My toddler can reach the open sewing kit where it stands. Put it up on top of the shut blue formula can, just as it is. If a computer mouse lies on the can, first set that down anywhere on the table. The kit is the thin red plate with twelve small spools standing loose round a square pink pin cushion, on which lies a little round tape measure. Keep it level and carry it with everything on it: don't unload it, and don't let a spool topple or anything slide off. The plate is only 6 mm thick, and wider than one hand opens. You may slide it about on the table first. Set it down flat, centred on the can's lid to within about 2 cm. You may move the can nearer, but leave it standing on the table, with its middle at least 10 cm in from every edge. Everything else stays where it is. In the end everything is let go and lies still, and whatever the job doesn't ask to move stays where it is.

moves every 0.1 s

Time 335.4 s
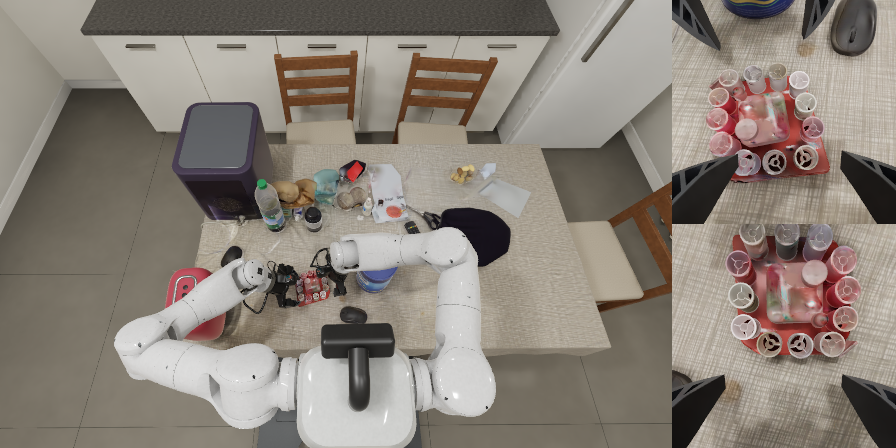C563 R497799341480598495477500597089e570689326 L467798332552585505508501400090e390702274

L467504499498488503500e495446521
L465504500498488503500e495450517
L465504500498487503500e495453513
L464504501499487503500e495457510
L464504501499487503500e495461507
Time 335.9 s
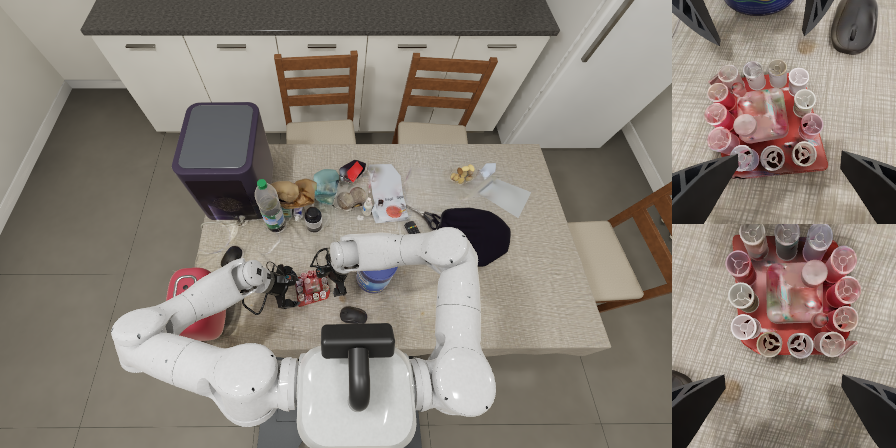C563 R497799341480598495477500597089e570689326 L466798331552585505510500400090e390696277

L470503501499490503500e497468506
L472502502499490502500e497473503
L476502502499491502500
L479502502500491501500
L483503500499492501500e497489496
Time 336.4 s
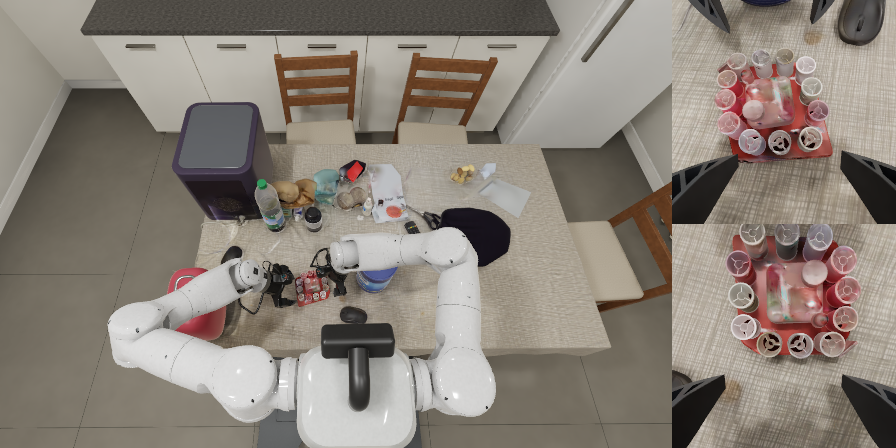C563 R497799341480598495477500597089e570689326 L462798332550586507512501401090e390691279

L485504497498492500500e498489497
L486502500499492500500
L485503500499492500500
L485504499499492500500
L489504497499495501500
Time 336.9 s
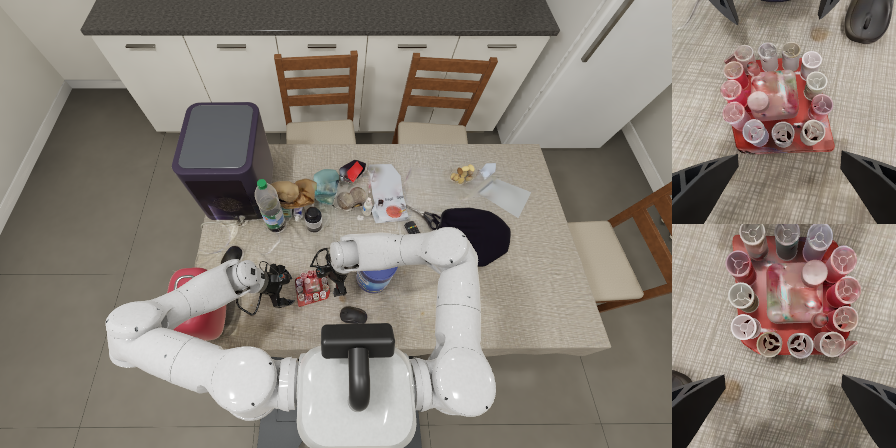C563 R497799341480598495477500597089e570689326 L460798333550586509517501401090e389689279

L493503496
L497502497
L498501498
L499501498
hold
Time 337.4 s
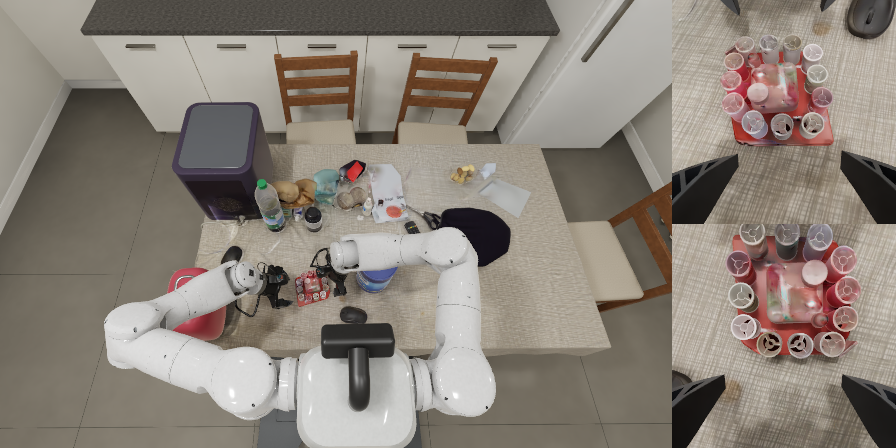C563 R497799341480598495477500597089e570689326 L459799332549587509519500402090e389689279

hold
hold
hold
R500504500500500500460 L500505500500500500476
R499509500500500500460 L501509501500500500476
R498519500500500500460 L503518500500500500486
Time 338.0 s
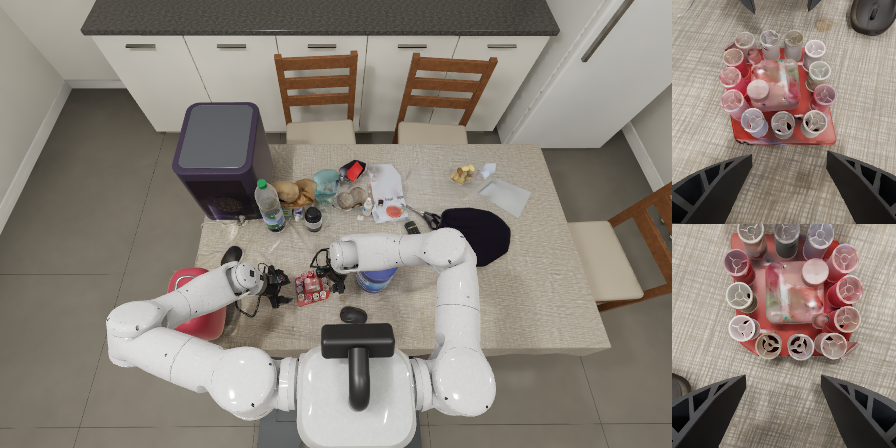C563 R497801341480598495477500597052e569690326 L459801333549587510519501402067e390690280

R497526500500500500460 L505525500
R498525499500500500460 L504525498
R498521499501500500471 L503522498
R499515500501500500489 L502515499
R499510499 L502511498
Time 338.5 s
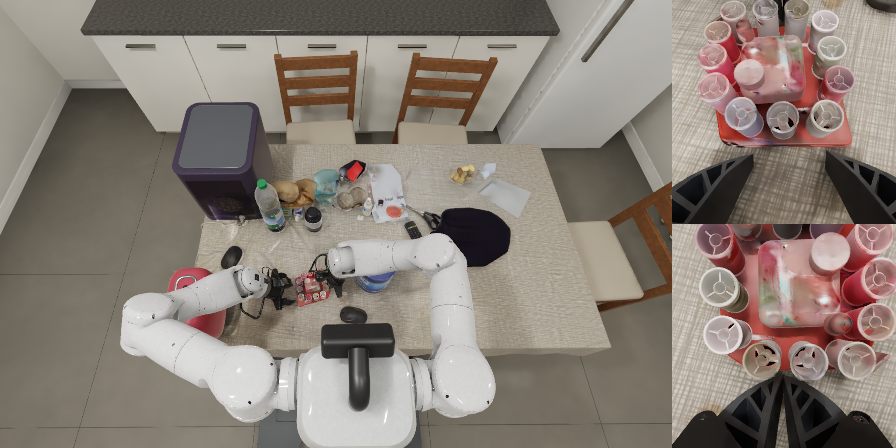C563 R495811341480598495477500597000e565697325 L460810333549587510519501402066e393694286

R500505500 L502505499
R500503500 L501502499
hold
hold
R499501500 L504501501
R498502500 L508502502
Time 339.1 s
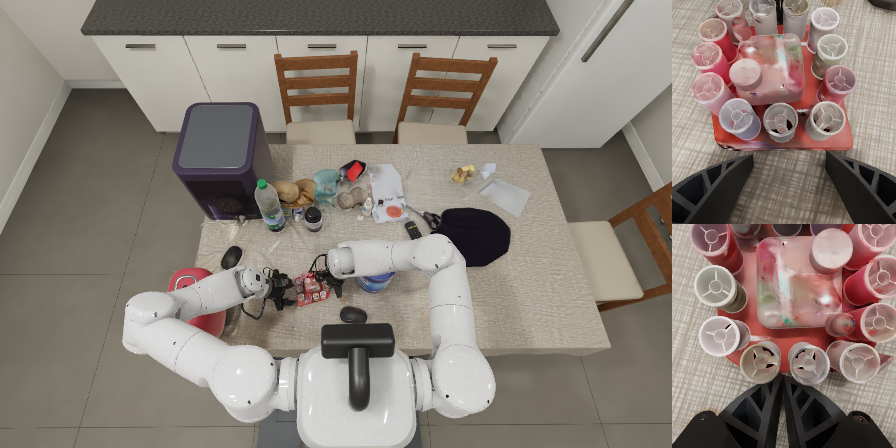C563 R495812341480598495477500597000e565697325 L461811333549587510519500402066e393694287

R497502499 L508501502
R497501499 L507500502
R496500499 L505500502
R495500499 L504500501
R495500499 L503499501
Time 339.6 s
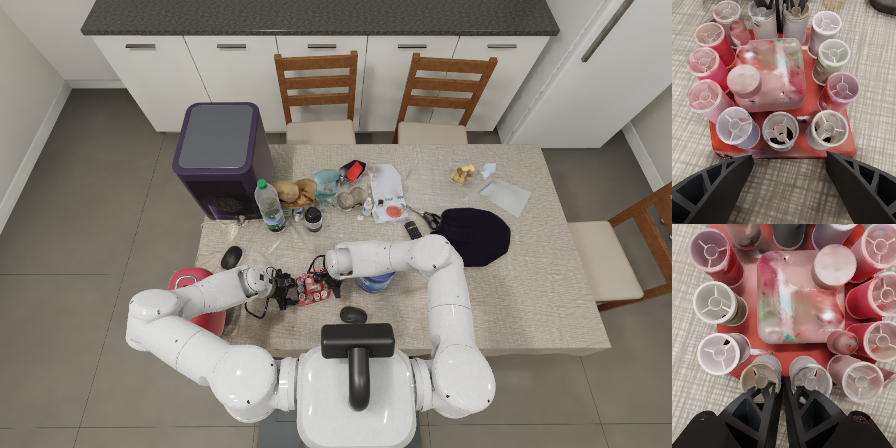C563 R494812340480598496477500597000e563698325 L463812333549587510519500402066e394695288

R496499499 L504498501
R497499499499500501500 L504498502500500499500
R496499498 L505498502
R496499498 L505498502
R496499498 L504497501
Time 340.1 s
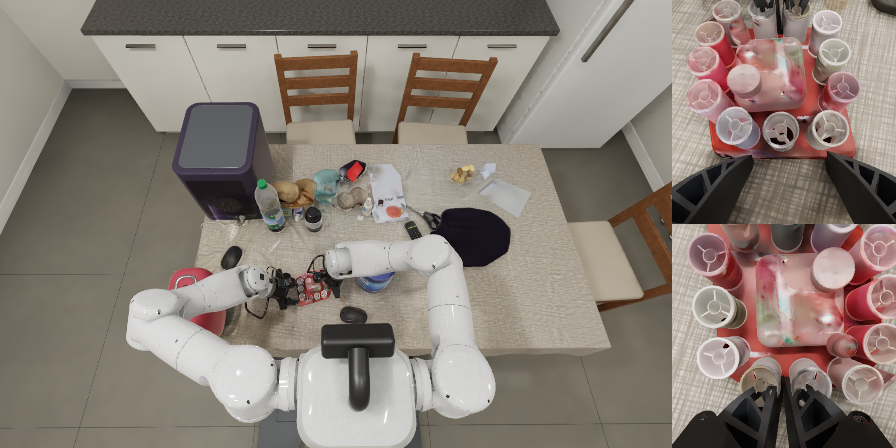C563 R493812341480598495477500597000e563698325 L463812333548587510520500402066e394695288

R496497498 L504496501
R496496497 L504495501
R496493497 L504493501
R496491498 L504491501
R495492499 L503491502
R495493498 L503492502
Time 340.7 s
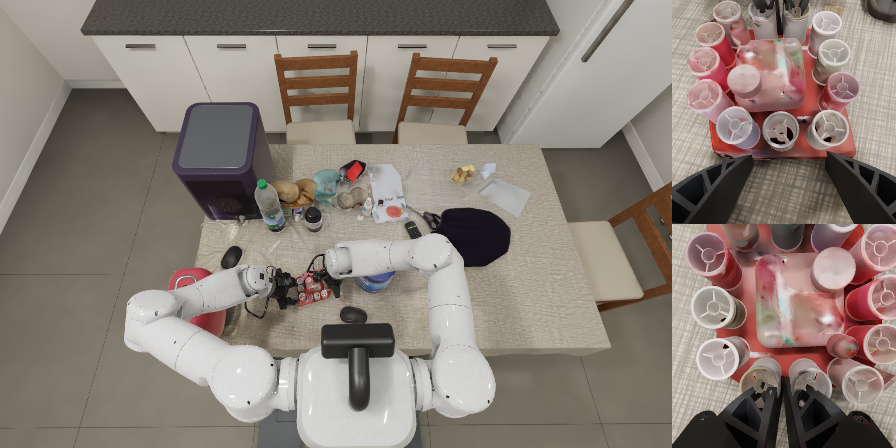C563 R494811340480598495477500597000e564697325 L464810333549587509520500402066e394694287

R496495498 L503495502
R496496498 L504496502
R495497498 L503497501
R495497498 L503497501
R495497498 L503497501
R496497498 L503497502
R496497498 L503497501
R496498498 L503498501
R496498498 L503498501
R496498498 L503498501
R496498498 L503498501
R496498498 L503498501
R496498498 L503498501
R496498498 L503498501
R496498498 L503498501
R496498498 L503498501
R496493498 L504493501
R496489498 L504489501
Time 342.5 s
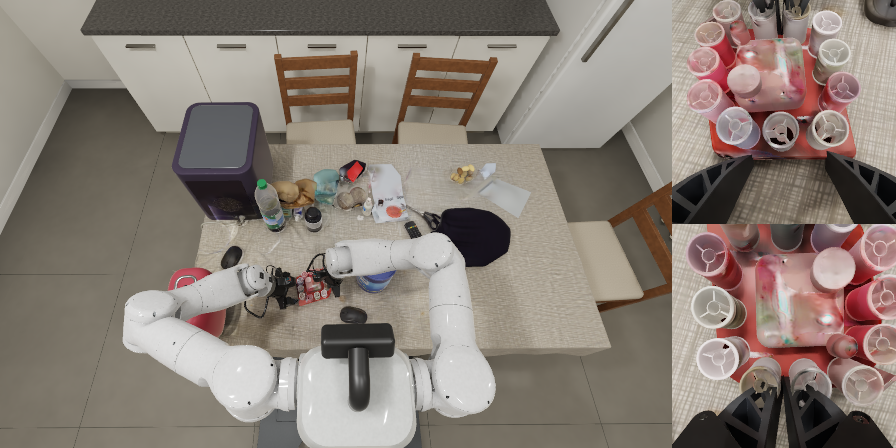C563 R494809340480598495477500597000e564695325 L464808333548587509520500402066e393693286

R496478498 L503478501
R496470498 L503470501
R497459500 L504459503
R498452500 L505452503
R500448501 L508448504
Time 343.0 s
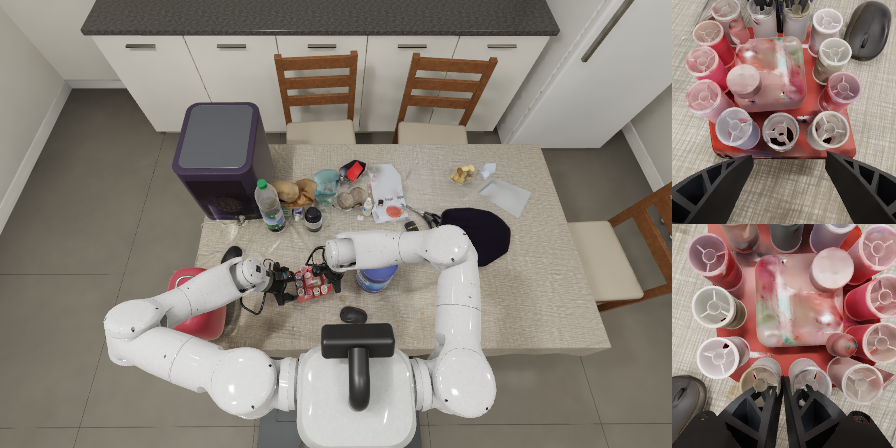C563 R494791340480598495478501597000e570684326 L464791333548587509520499402066e389687279

R503448501 L510447505
R508449502 L514446505
R510449503 L517447506
R518453504e521462489 L525451507
R524456505e523463486 L530454508
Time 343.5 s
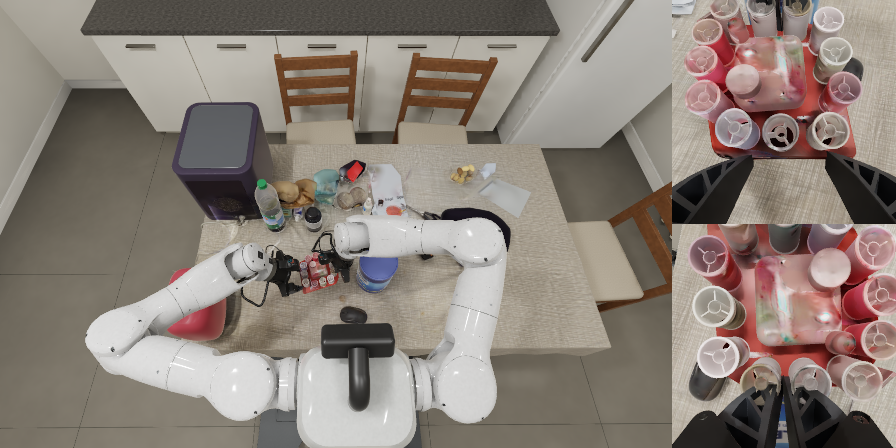C563 R502766342480598495478500597000e580668321 L472767334548587509521498402066e388682276

R534468506 L541465510502502498500
R541478508 L547475512502502499500
R546491507 L552487511
R547499507 L554495511
R547503506 L554501510
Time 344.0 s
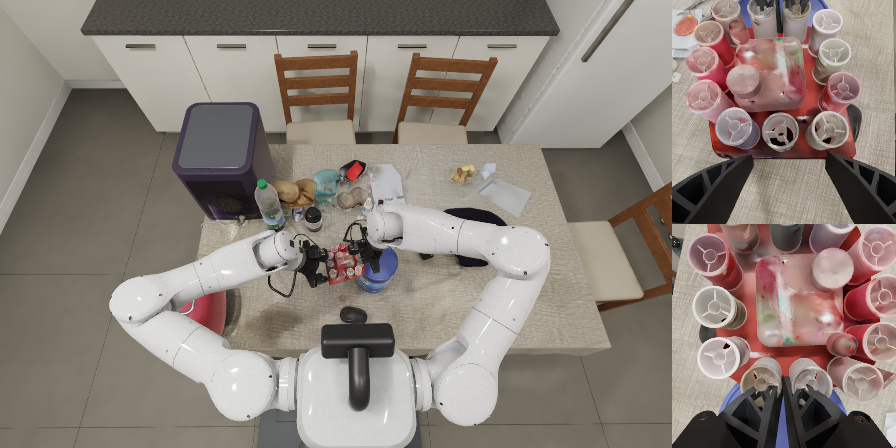C563 R525759347480598496477499597000e595660312 L495759339548587510520500402066e397681294

R547503506 L554502510
R546506506 L553504510
R545508506 L552506510e537501539
R537508505 L544506509e534497531
R530508505 L537506509
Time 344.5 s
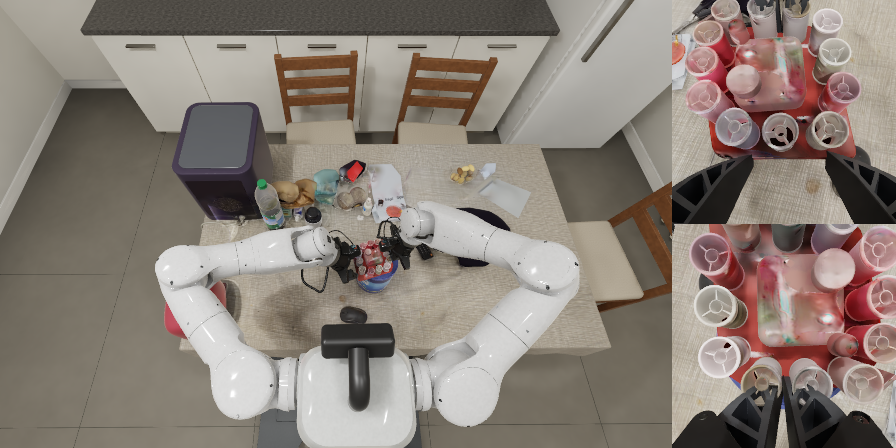C563 R547763350480598495477500597000e606661304 L517763343548587509519499402066e413683311

R519506502 L526504506
R512505500 L519502504
R504502500 L511499503e508495505
L507498502e504493503
R497499498 L504497502
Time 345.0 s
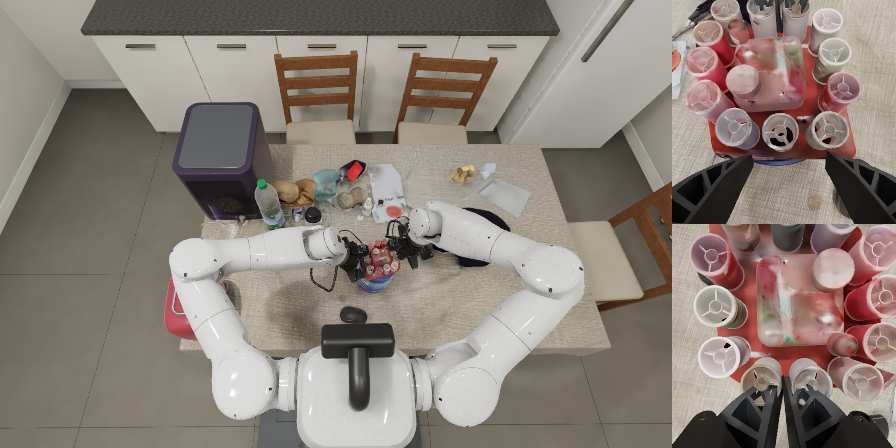C563 R553765351480598495478500597000e609662302 L522764344548587509519500402066e418683315

R497500498 L504497502
R497500498 L504497502
R497500498 L504497502
R497500498 L504498502
R497500498 L504498502
R497500498 L504497502
R497500498 L504497502
R497500498 L504497502
R497500498 L504497502
R497500498 L504498502
R497501498 L503499502
R498503498 L503501502
R498506498 L503504501
R498508498 L503505501
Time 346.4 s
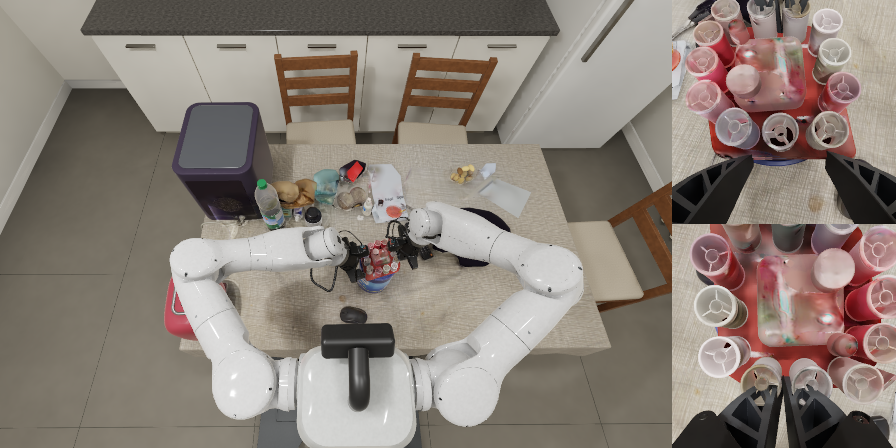C563 R553766351480598495478500597000e609662302 L522766344548587509519500402066e419683315

R498507498 L503504501e503495502
R497505498 L503504502e504493502
R498503499 L502501502
R498502499 L502500502
R499501499500499500500 L501500501
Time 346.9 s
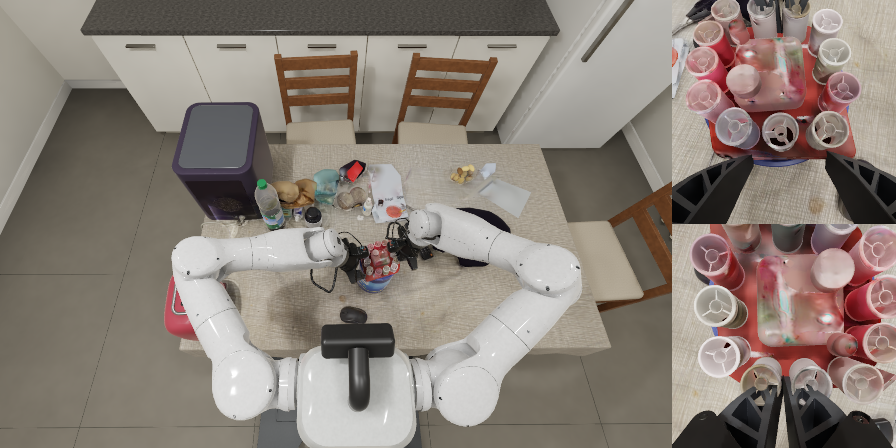C563 R553767351480598495478500597000e608663303 L522767344549587509519500402066e419681316

R500501500 L500500501
R502501500 L498500500
R505501501 L495500500e498493499
R505501501 L496500500e499493499
R504500501 L496501501
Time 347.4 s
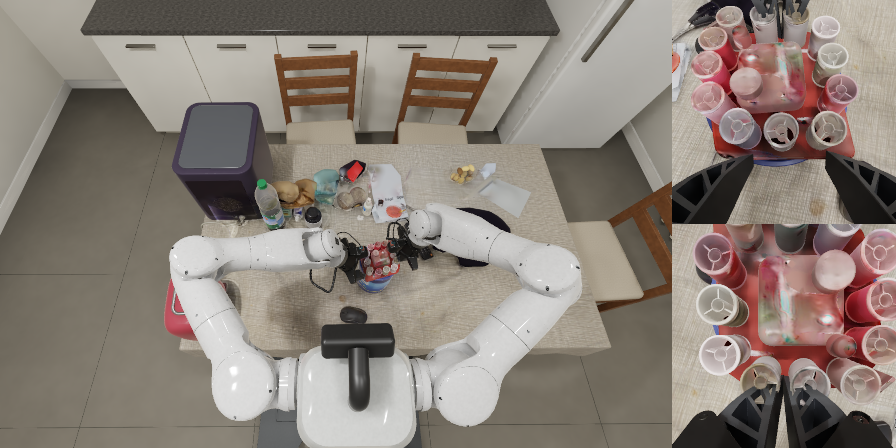C563 R553767351479598495476500597000e608663303 L522766344550586510518500402066e419680315

R504501501 L497502500
R504501501 L497503500
R503501500 L497503501
R503501500 L497502501
R503501500 L498501501
R502501501
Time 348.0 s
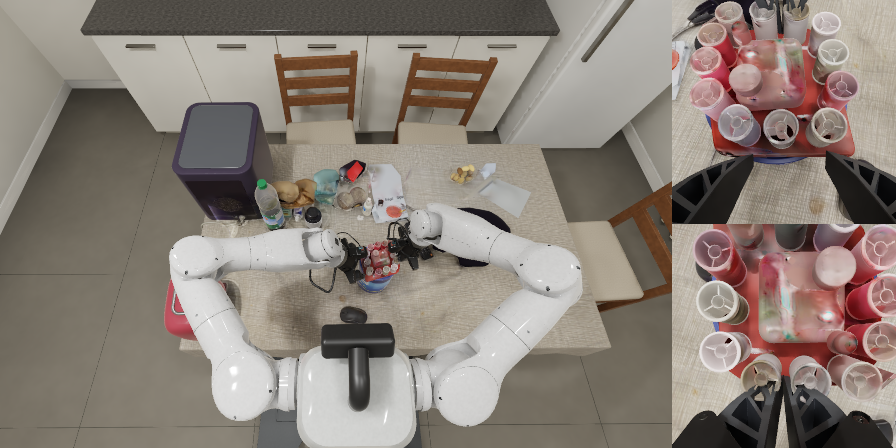C563 R553768351479598495476500597000e609663303 L522767344550586509518500402066e419680315

hold
hold
hold
hold
R504499501500500499540 L496499499500499501523
R509497502500500499540 L492497498500499500523
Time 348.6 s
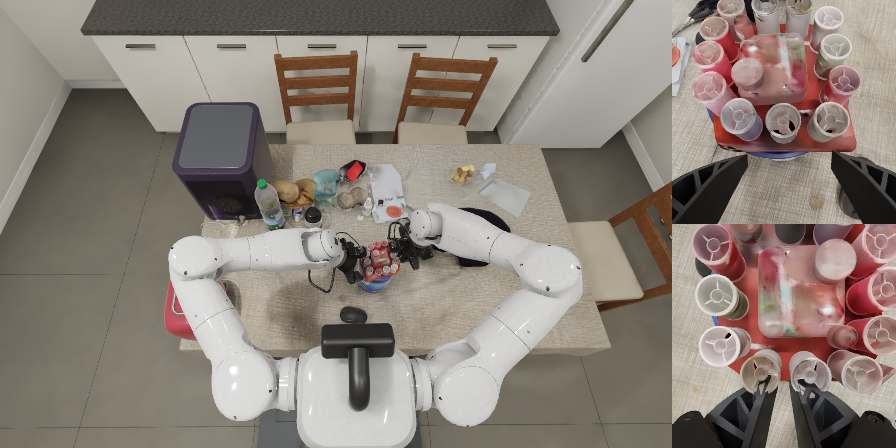C563 R555767351480598495476501597020e609662302 L520767344549587510519500402081e418679315

R515490504500500500540 L486489496500500500514
R518484505501501501540 L482484495
R517479506501501500540 L483478497
R515476505500500500533 L485476497
R510481505501500501516 L490480498
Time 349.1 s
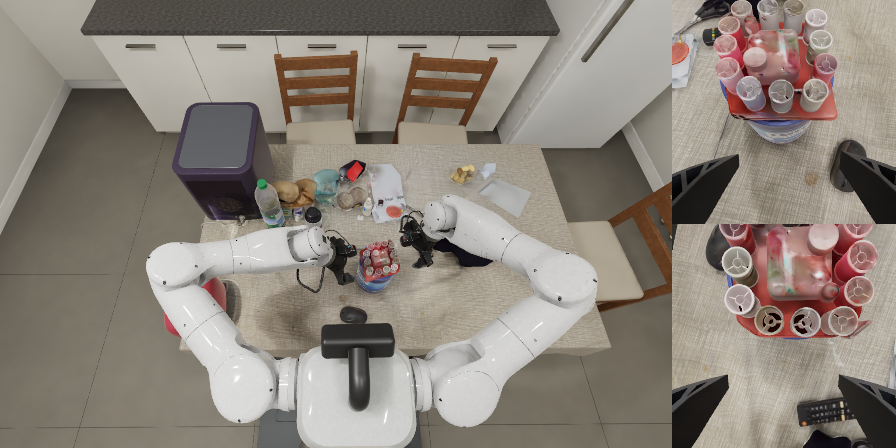C563 R562759353480598495477500597087e612660297 L512759342548587509519500402089e411675309

R508487504501500501506 L494485499e494486493
R504495500 L498492499e498489497
R501498501 L500497500
hold
hold
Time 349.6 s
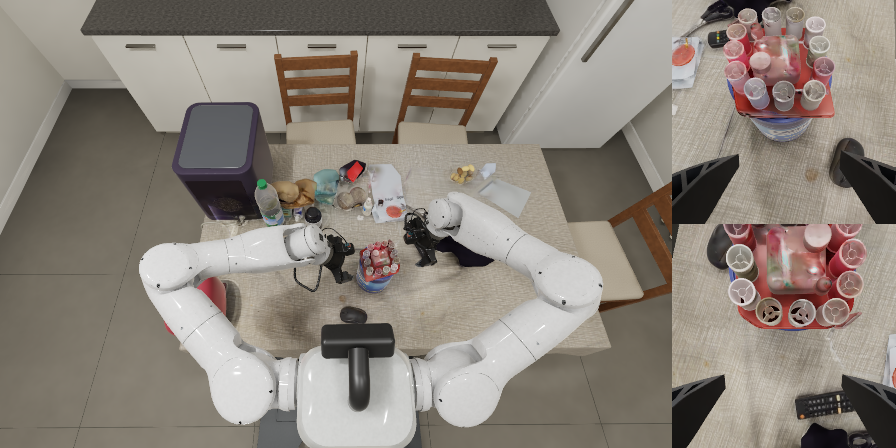C563 R564757354480598495477500597089e613659296 L511756342548587510519500402089e410671308

hold
hold
hold
hold
hold
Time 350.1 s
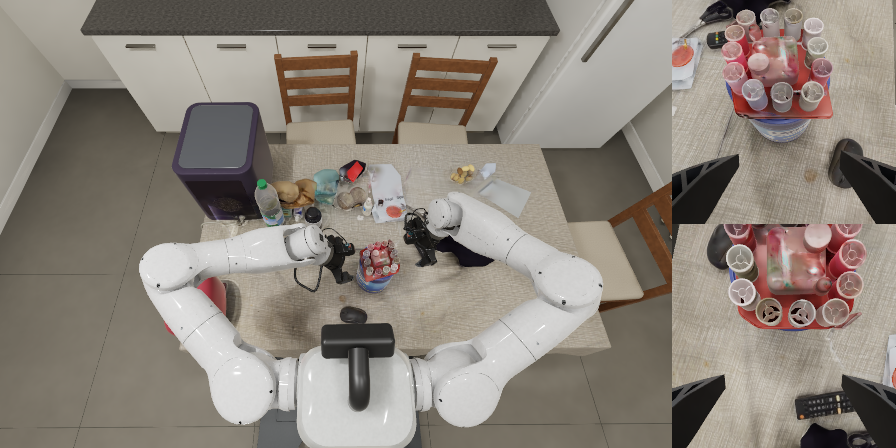C563 R564756354480598495476500597089e613659296 L511756342549587510519500402089e410671308

hold
hold
hold
hold
hold
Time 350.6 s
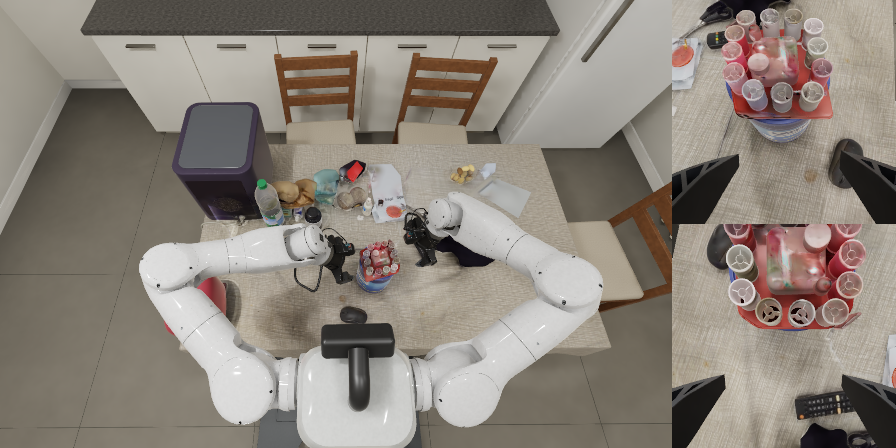C563 R564756354480598495476500597089e613659296 L511756342549587510519500402089e410671308

done
